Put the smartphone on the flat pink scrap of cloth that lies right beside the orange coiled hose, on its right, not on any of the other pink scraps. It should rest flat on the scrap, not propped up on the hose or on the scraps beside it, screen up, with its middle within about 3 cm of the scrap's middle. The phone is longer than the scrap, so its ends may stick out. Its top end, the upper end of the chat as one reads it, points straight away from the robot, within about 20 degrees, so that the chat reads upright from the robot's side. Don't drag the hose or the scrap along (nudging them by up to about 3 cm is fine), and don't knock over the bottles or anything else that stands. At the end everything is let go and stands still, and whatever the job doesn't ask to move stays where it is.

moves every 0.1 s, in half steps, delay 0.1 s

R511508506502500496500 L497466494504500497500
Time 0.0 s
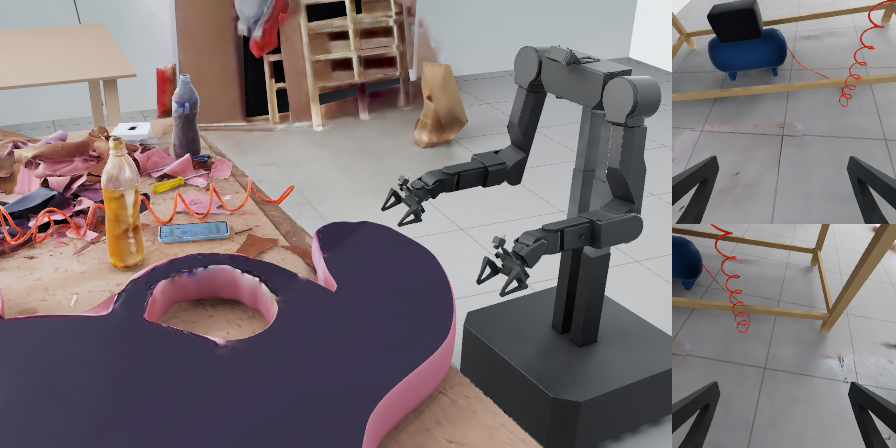C525 R537786862423554466453487587099e637761924 L598785745430554454453513587099e705760794

R525518509503500495500 L489430492505500496500
R541528517505500491500 L478376477502500501500
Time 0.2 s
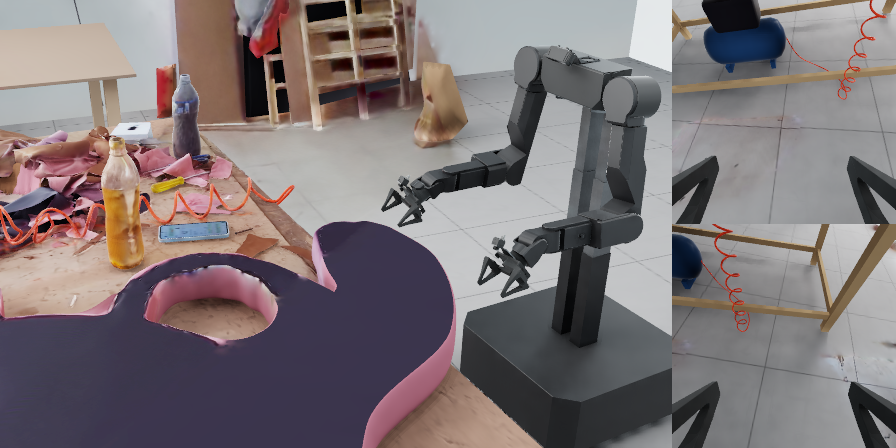C525 R538786862423554466452487587099e638761924 L599784746433560456454512588099e705760794

R555540524507500488500 L472348467502498501500
R557540525507500488500 L475340462501498503500
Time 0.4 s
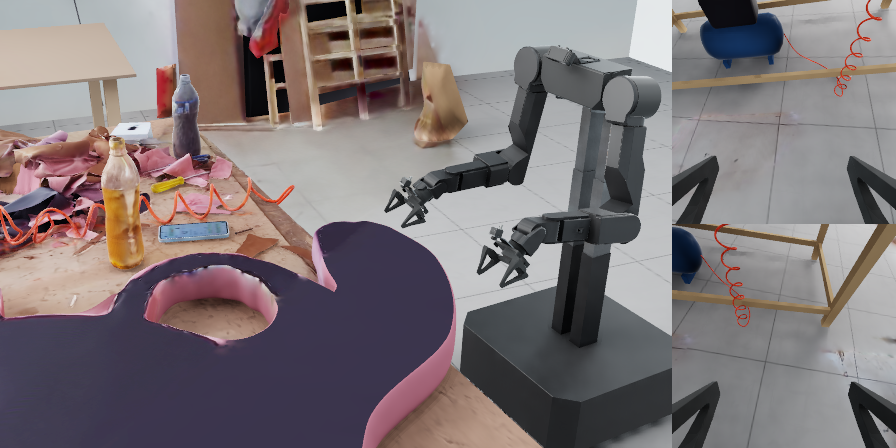C525 R542789864425557467452487587099e640761926 L598774745435563458454511588099e701759791

R554536526507500488500 L476348472504500502500
R552534525506498489500 L481354476503498499500
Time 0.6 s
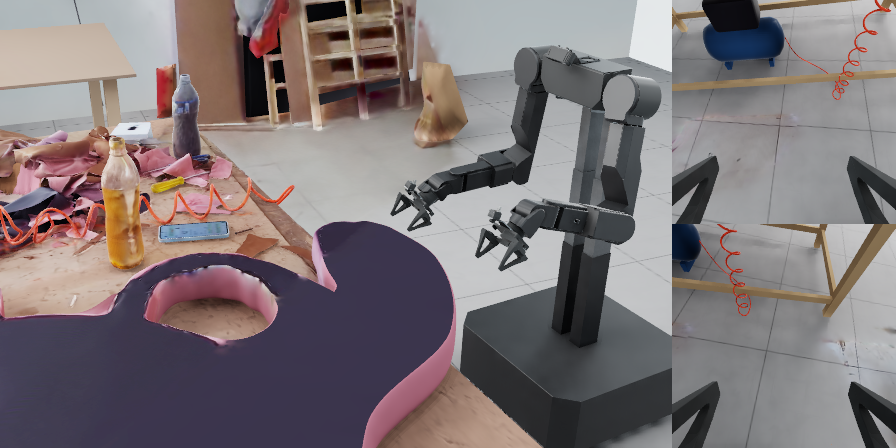C525 R548793867428562469451487586099e645761928 L595757742437566460454509588099e694756785

R552534525507498488500 L477352483503500499500
R551536532507500488500 L471354498503500499500
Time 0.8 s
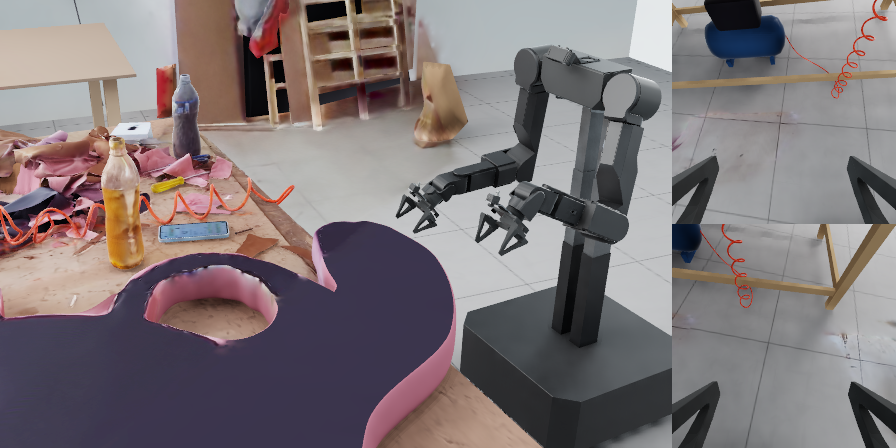C525 R551796868430565469450487586099e647761929 L594748741438569462454508588099e689754781

R549532531507500490500 L470356505502498501500
R552536534508500489500 L465364527504500500500
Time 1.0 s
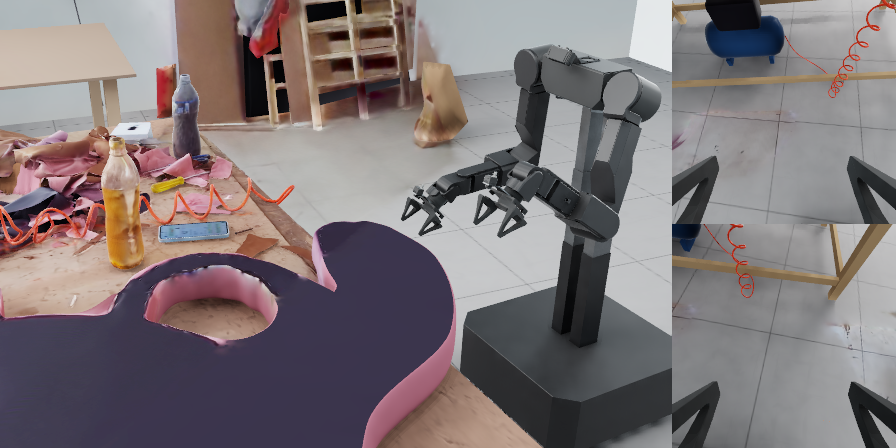C525 R556799870433568470450488586099e651761931 L592734740440571463453507588099e681749776

R550536533508500489500 L458372546505502498500e505260254
R549534535508500489500 L480386537488500480500e497182261
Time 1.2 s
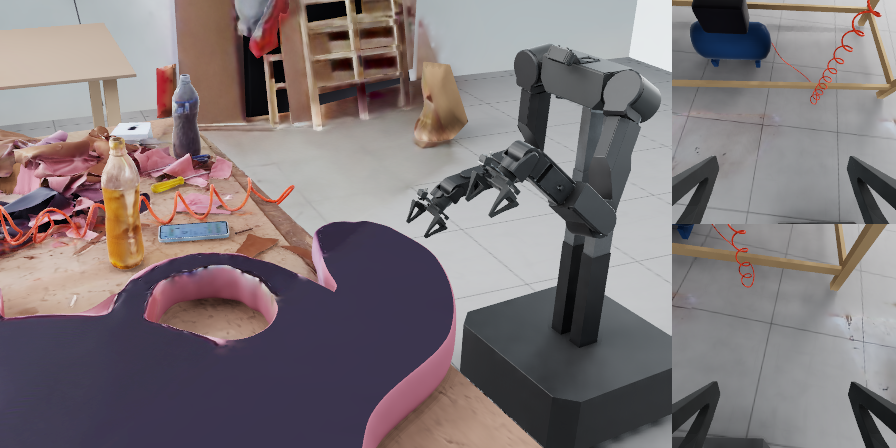C525 R561802873436571472450488586099e654761933 L586722746437571470454497589099e676737763

R549534535508500489500 L478386554493500483500e452188351
R550534533508500489500 L470400588500500482500e419218431
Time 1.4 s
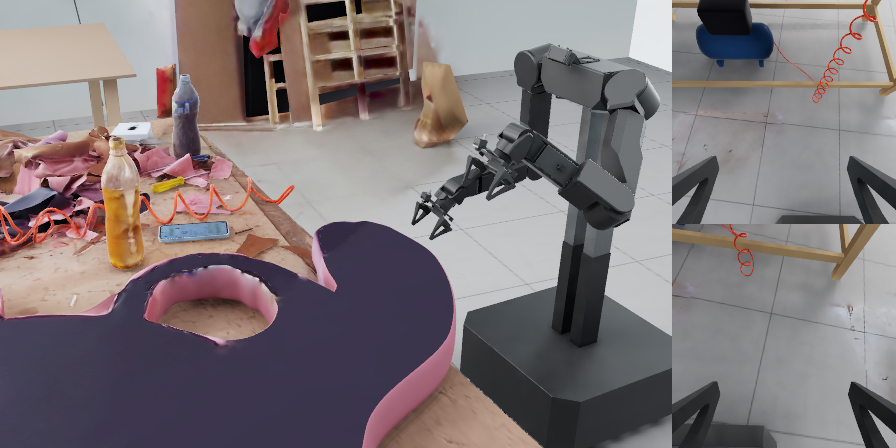C525 R566805875439574474449488585099e657760935 L584711749440574469453499588099e675713744

R550534533508500489500 L468406594498500483500e408254486
R552534534508500489500 L464412594494500490500
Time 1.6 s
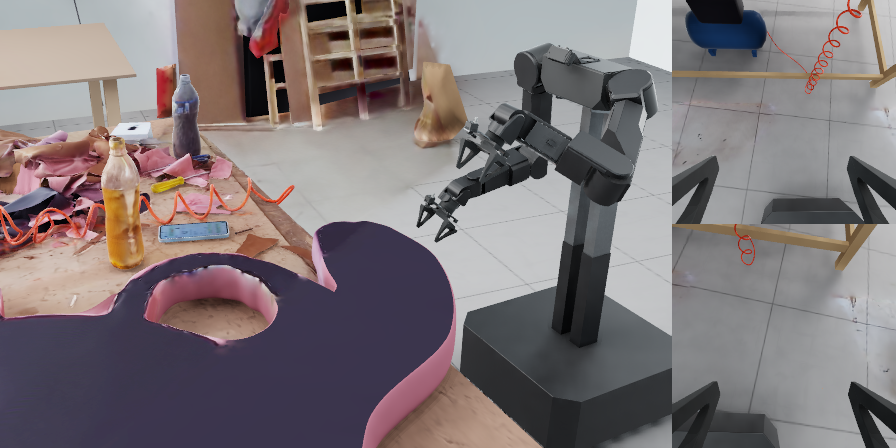C525 R570809877442577475448488585099e660760936 L581703758445579472452498588099e667688738

R552534534508500489500 L456432608499502493500
R541528529507500490500 L459470612504508488500
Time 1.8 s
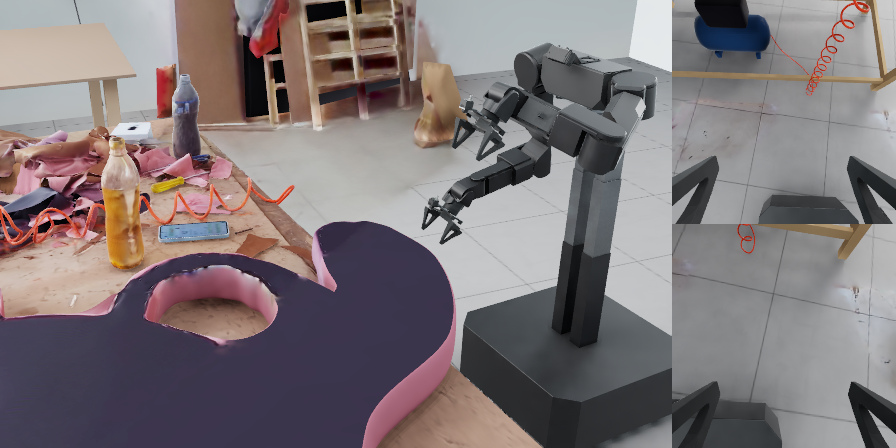C525 R575812880445580477448489585099e662759938 L578693766447579471451499587099e660669740

R533522524506500494500 L466472581498504495500
R518512517 L483482536
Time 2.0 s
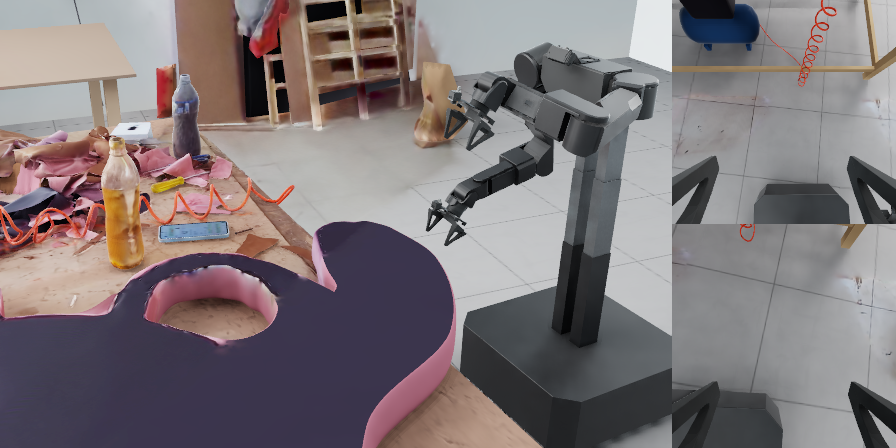C525 R578814882447582478448489585099e665758939 L574690777449582474453499588099e651661745

R511508513 L490494515
R504504509 L496502503
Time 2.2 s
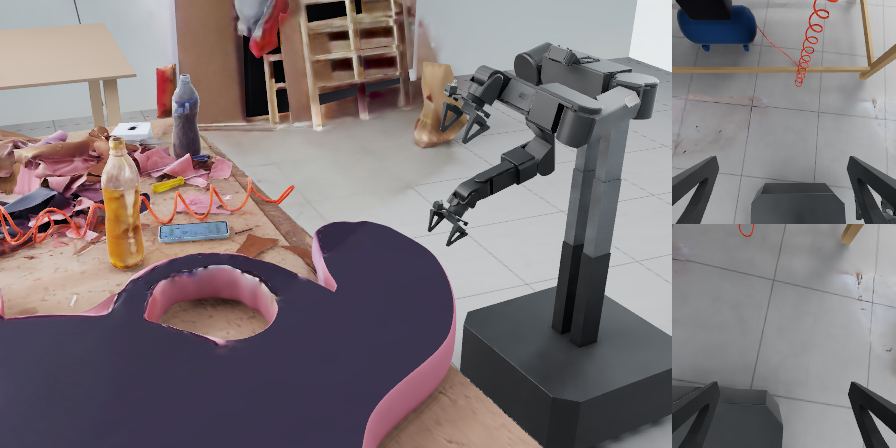C525 R580815883448583479448489585099e666758939 L572688781448581474454499589099e649658748

R504504509 L498504504
R505504507 L500504504
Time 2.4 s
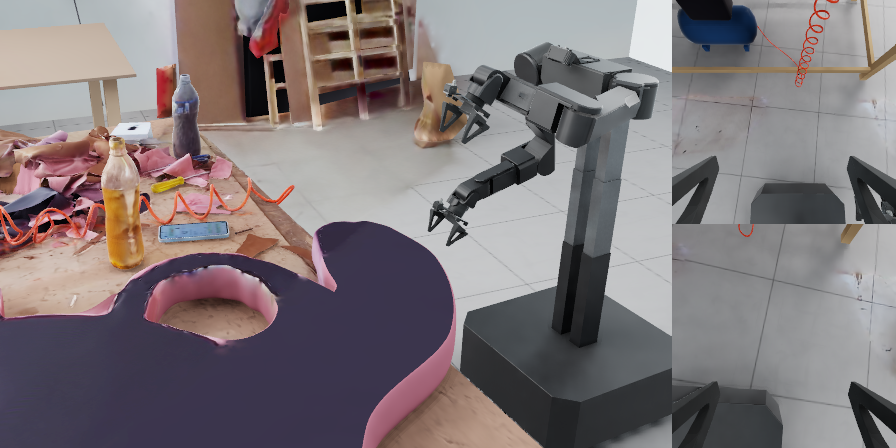C525 R580815883448583479448489585099e666758940 L572688781448581473453499588099e648658748

R504502505 L500504504
L499504506
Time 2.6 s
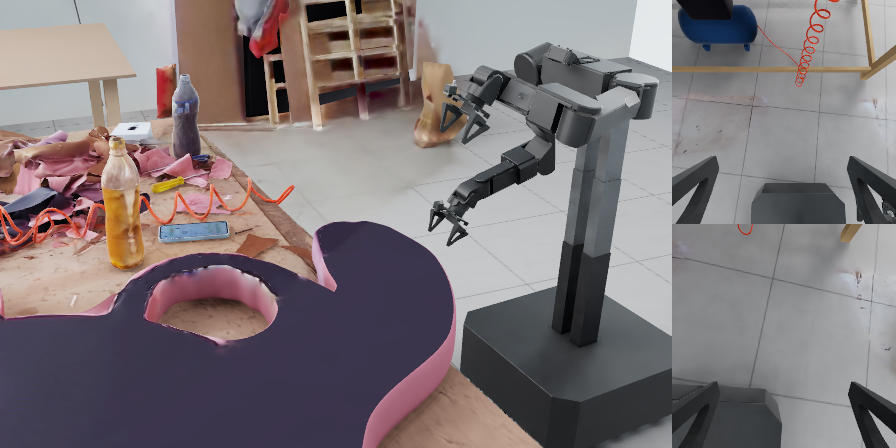C525 R580815884448583479448489585099e666758940 L572688780449582473453500588099e648658748

L497502505
L498502504
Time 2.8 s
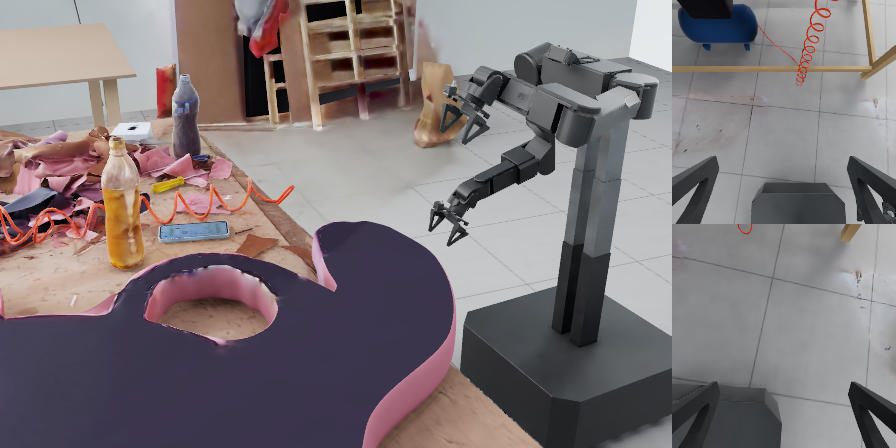C525 R580815884448583479448488585099e666758940 L572689781449582473453500588099e648658748

hold
hold
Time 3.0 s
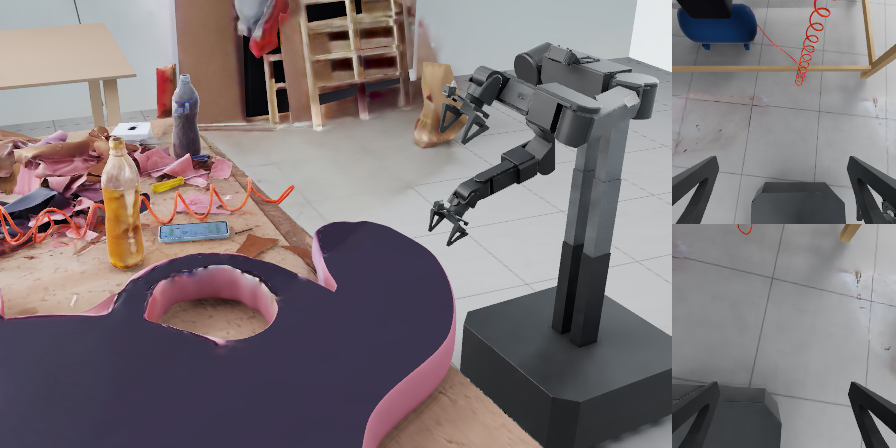C525 R580815884448583479448488585099e666758940 L572689781449582473453500588099e648658748

hold
B505499500
B510499500
B514498500
B518497500
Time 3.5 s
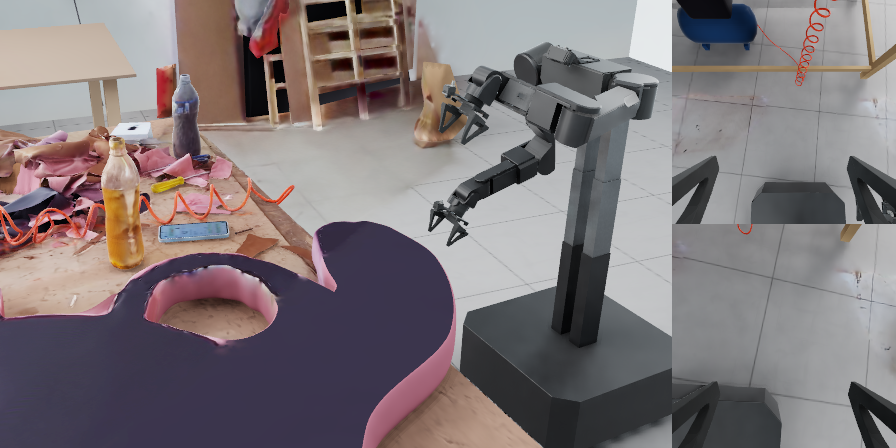C525 R580815884448583479448488585099e665758940 L571689781449582473453500588099e647658748

B520497500
B520497500
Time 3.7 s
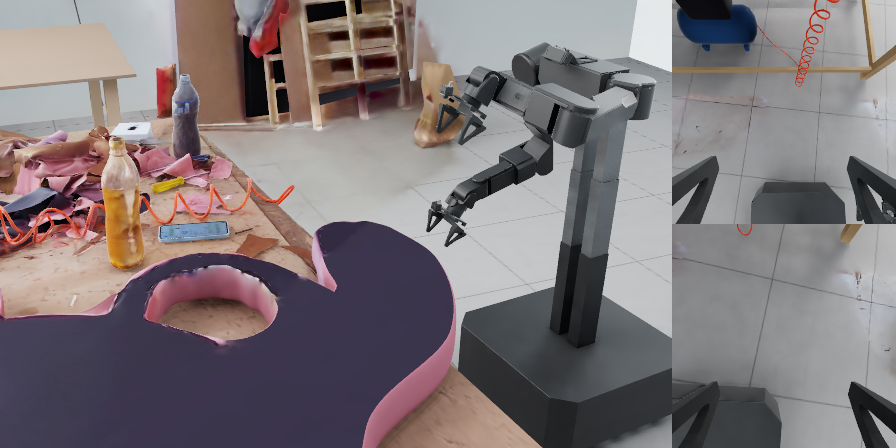C525 R578815883448583480448488585099e664758939 L569689780449582473453500588099e645658747

B520497500
B520496500
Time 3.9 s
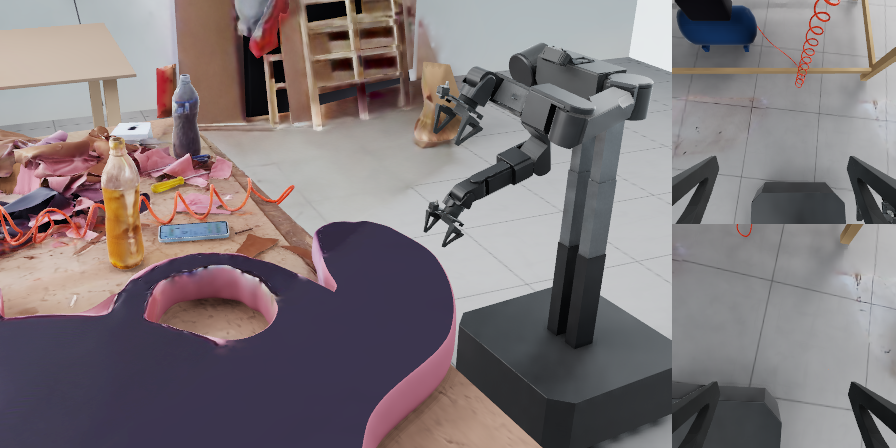C525 R576815882448583480448488585099e661758938 L567689779449582473453500588099e643658746

B520496500
B520496500
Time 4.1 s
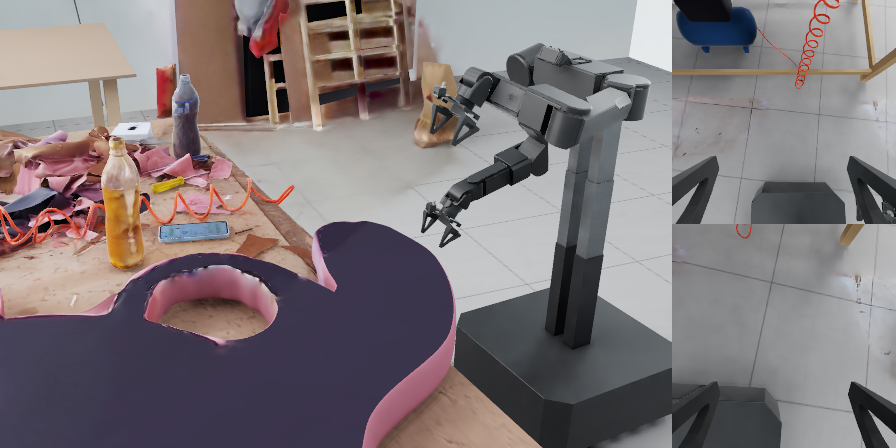C525 R573815881448583480448488585099e659758937 L564689778449582473453500588099e641658745

B520496500
B520496500
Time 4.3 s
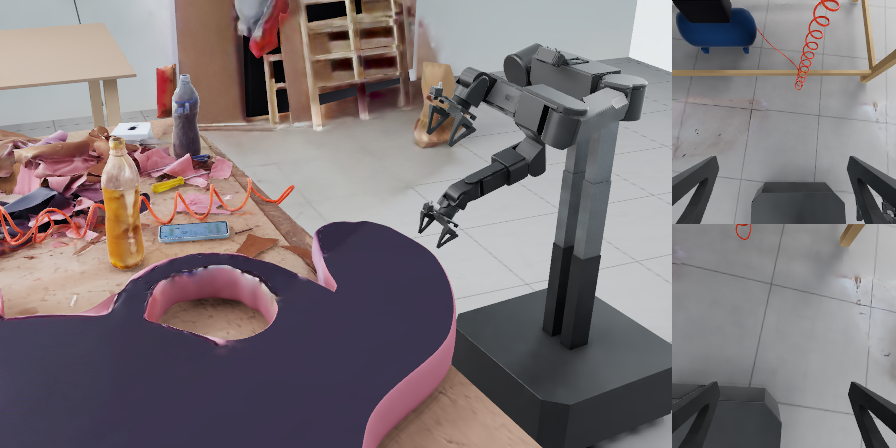C525 R571815881448583480448488585099e657758936 L562689777449582473453500588099e638658745

B520496500
B520496500
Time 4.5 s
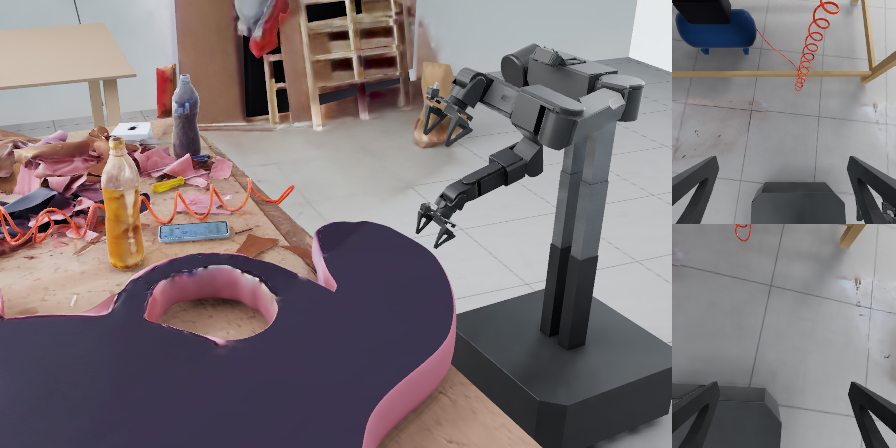C525 R569815880448583480448488585099e654758936 L560689776449582473453500588099e636658744

B520497500
B520497500
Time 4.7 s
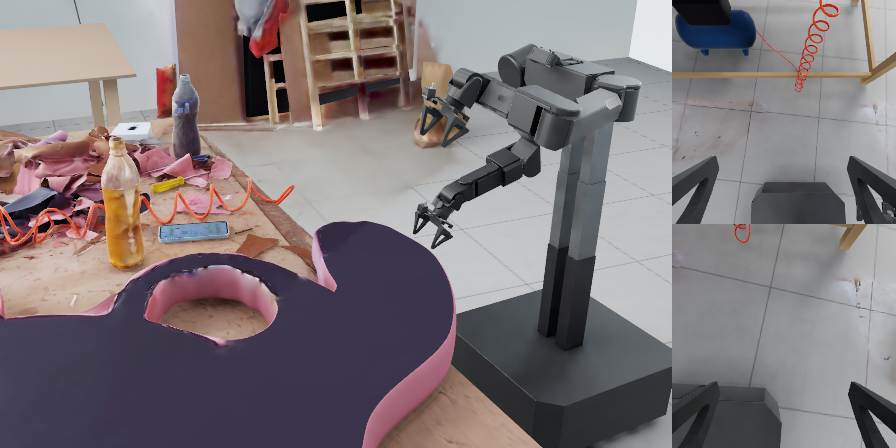C525 R566815879448583480448488585099e651758934 L557689775449582473453500588099e633658743

B520497500
B520496500
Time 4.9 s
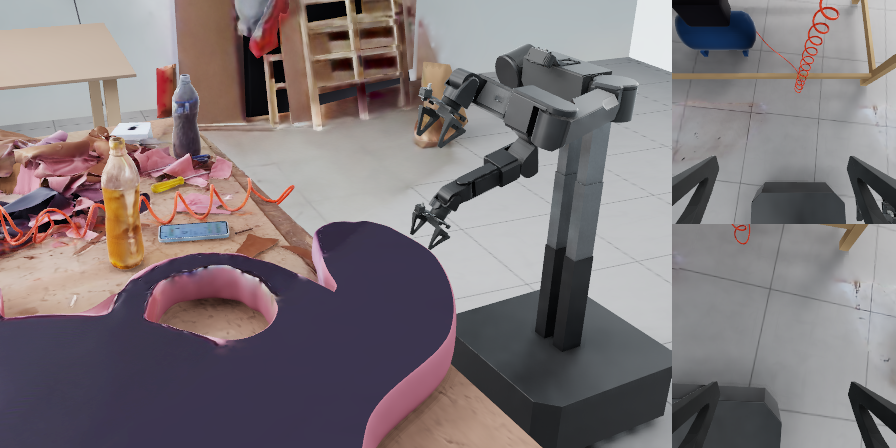C525 R563815878448583480448488585099e649758934 L555689774449582473453500588099e631658742

B520496500
B520496500
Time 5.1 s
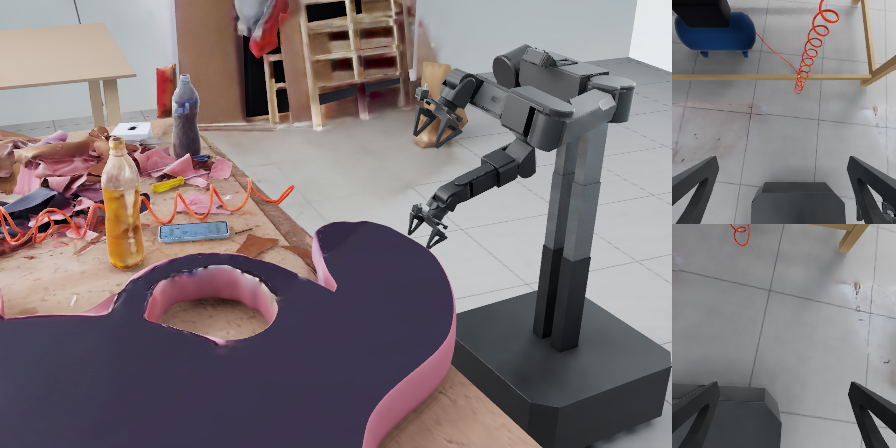C525 R562815877448583480448488585099e647758933 L553689774449582473453500588099e629658741

B520496500
B520496500
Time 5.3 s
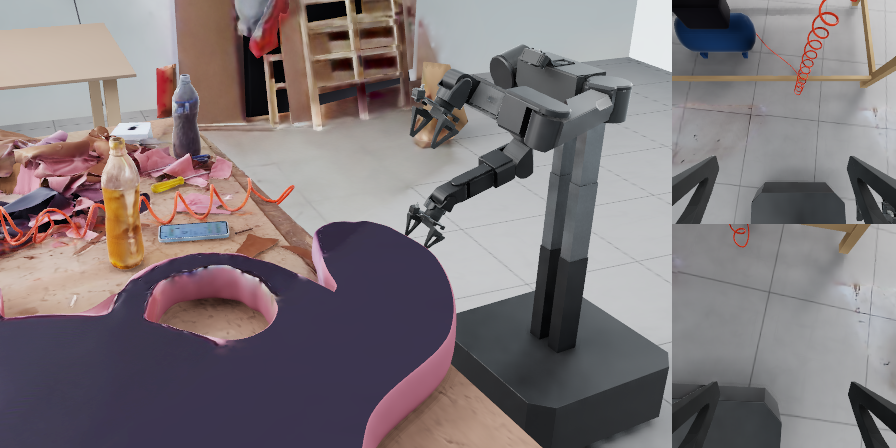C525 R559815876448583480448488585099e644758932 L550689773449582473453500588099e626658740

B520496500
B520496500
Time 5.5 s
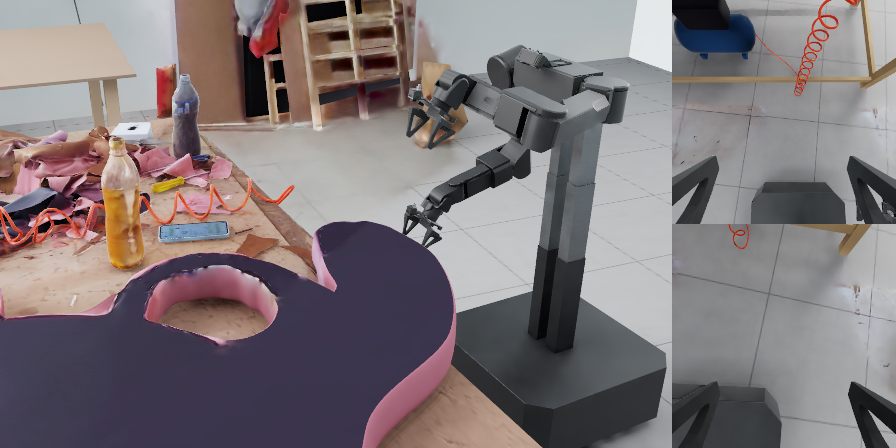C525 R557815875448583480448488585099e642758931 L548689772449582473453500588099e624658739

B520496500
B520497500
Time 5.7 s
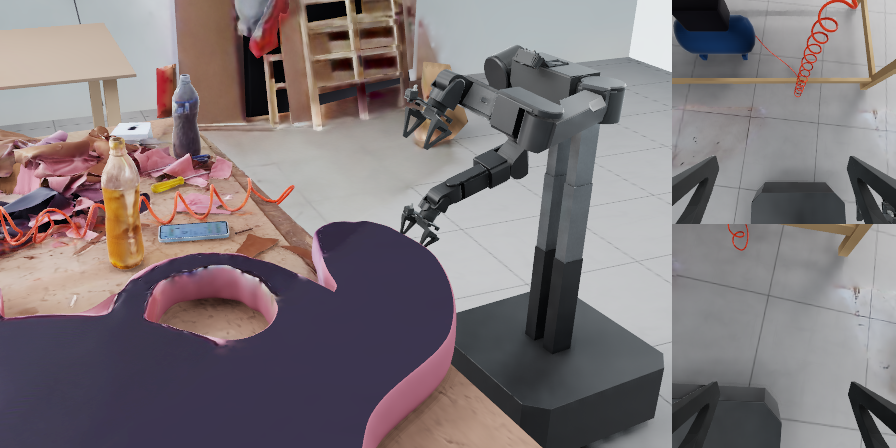C525 R555815875448583480448488585099e640758930 L546689771449582473453500588099e622658739

B520497500
B520497500
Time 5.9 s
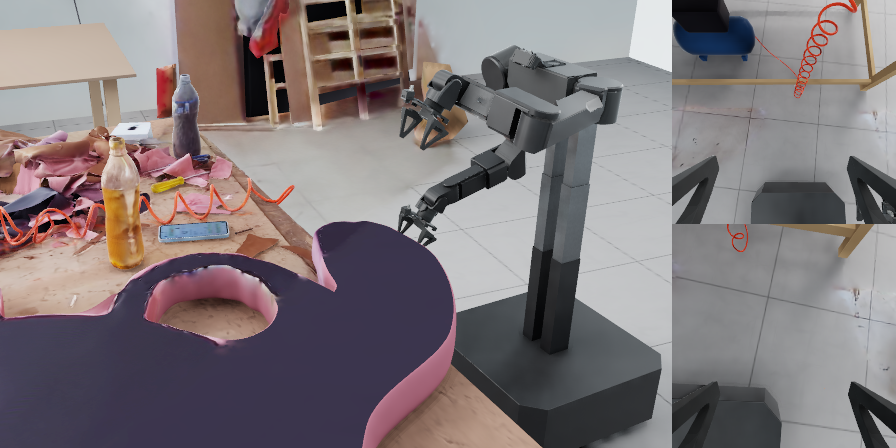C525 R552815874448583480448488585099e638758929 L543689770449582473453500588099e620658738

B520496500
B520496500
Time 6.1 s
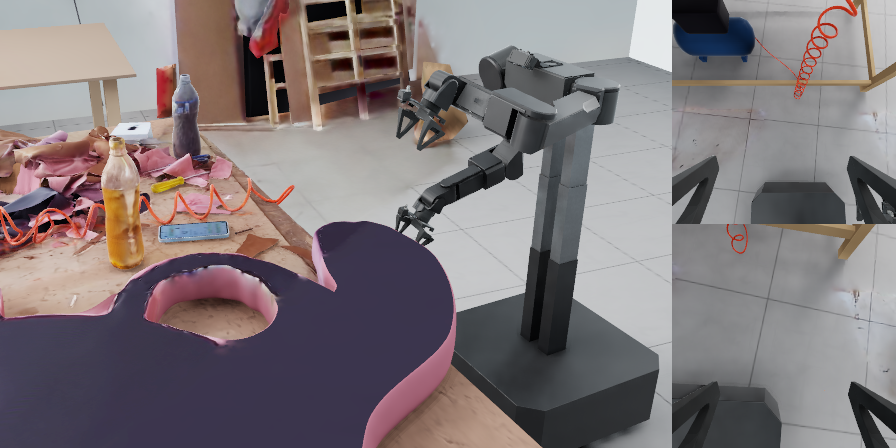C525 R550815873448583480448488585099e636758929 L541689769449582473453500588099e617658737

B520496500
B520496500
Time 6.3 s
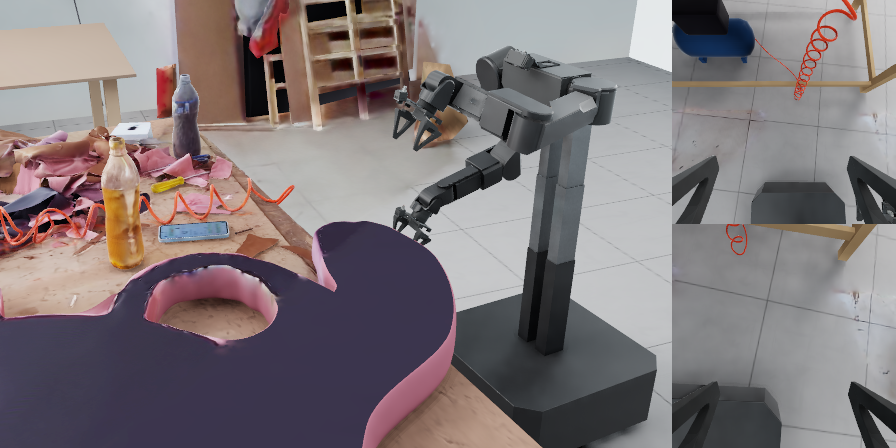C525 R548815872448583480448488585099e633758928 L539689768449582473453500588099e615658736

B520496500
B520496500
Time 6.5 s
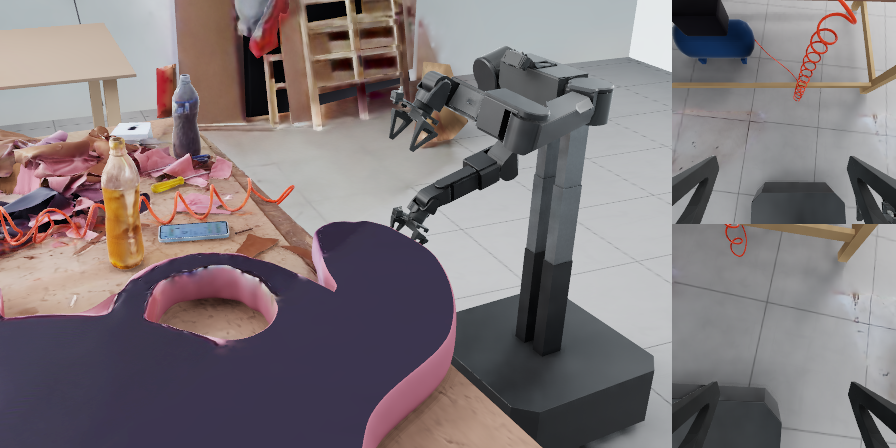C525 R545815871448583480448488585099e631758927 L536689768449582473453500588099e613658735

B520496500
B520497500
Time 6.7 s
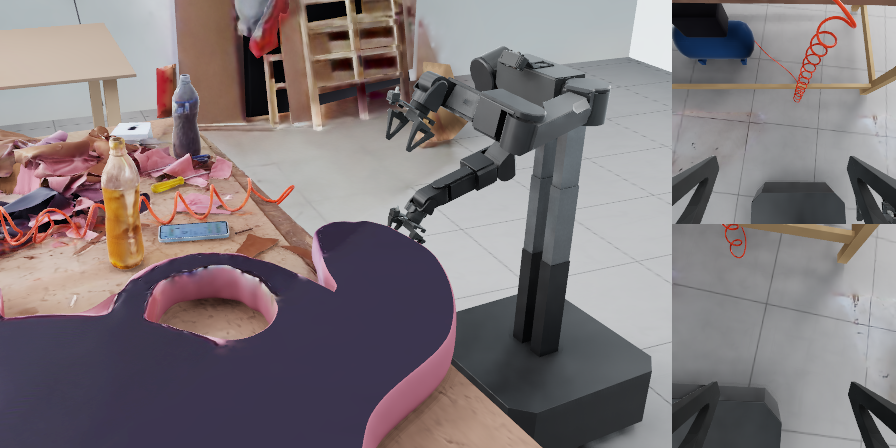C525 R543815870448583480448488585099e628758926 L534689767449582473453500588099e610658734

B520497500
B520497500
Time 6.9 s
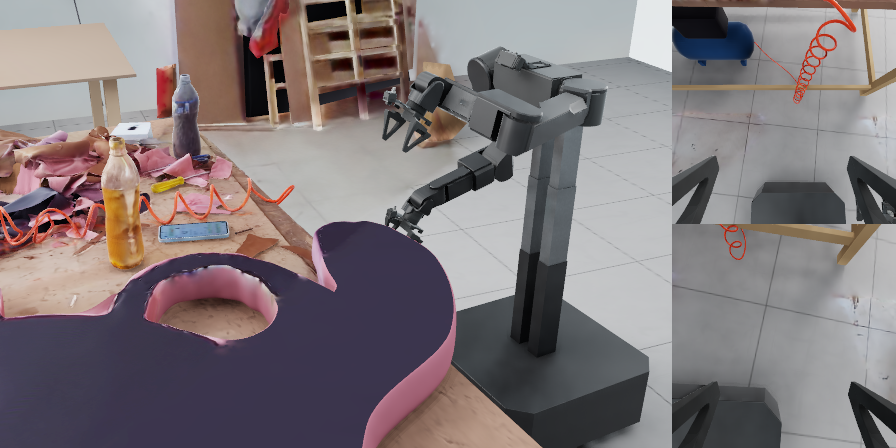C525 R541815869448583480448488585099e626758925 L532689766449582473453500588099e608658733

B520496500
B520496500
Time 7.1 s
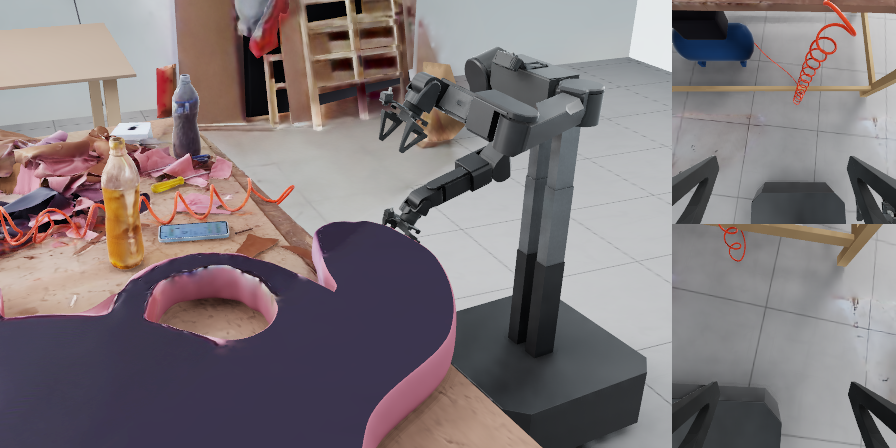C525 R538815868448583480448488585099e624758924 L529689765449582473453500588099e606658732

B520496500
B520496500
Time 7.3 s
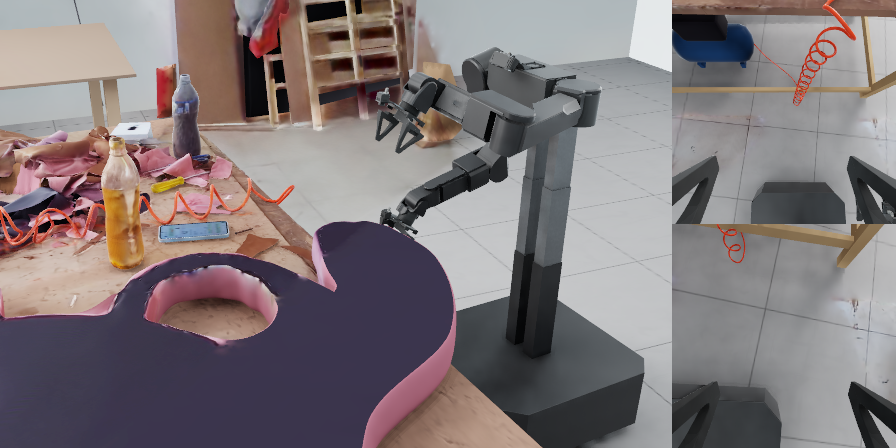C525 R536815868448583480448488585099e621758923 L527689764449582473453500588099e603658732

B520496500
B520496500
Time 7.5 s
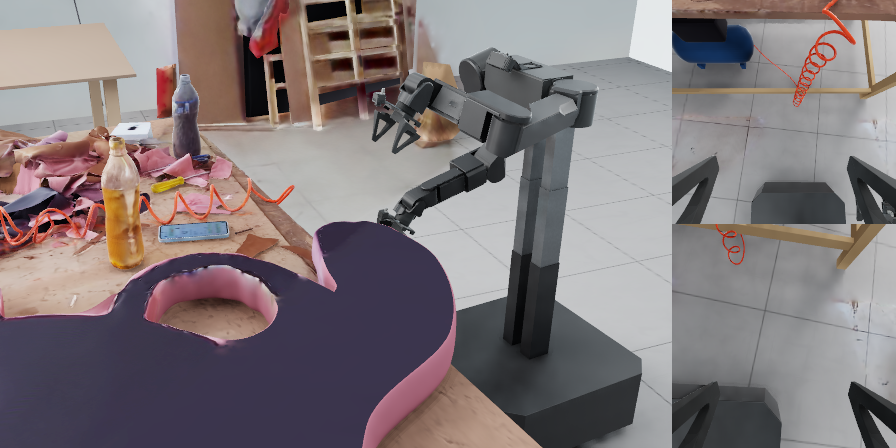C525 R534815867448583480448488585099e619758923 L525689763449582473453500588099e601658731

B520496500
B520496500
